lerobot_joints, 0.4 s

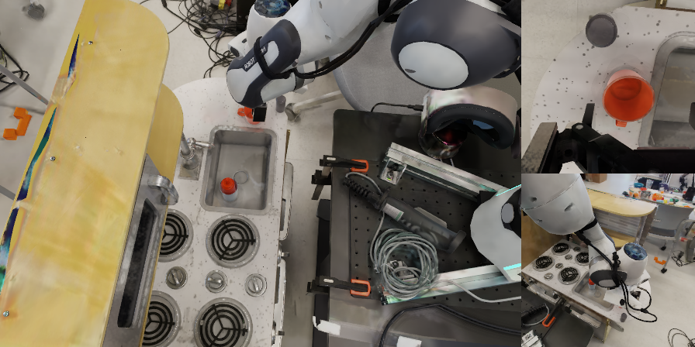R joints -16 53 -12 -105 32 159 -61, 545 -301 74, 7 2 -100, -15 99 1, 88. Camera 460 259 952, 5 -39 -92, -99 -13 0
{"j1.pos": -16.3, "j2.pos": 52.9, "j3.pos": -11.5, "j4.pos": -104.7, "j5.pos": 32.5, "j6.pos": 158.9, "j7.pos": -61.4, "grip.pos": 100}

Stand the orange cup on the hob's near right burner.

{"j1.pos": -17.6, "j2.pos": 52.8, "j3.pos": -10.3, "j4.pos": -104.1, "j5.pos": 33.8, "j6.pos": 159.9, "j7.pos": -63.3, "grip.pos": 100}
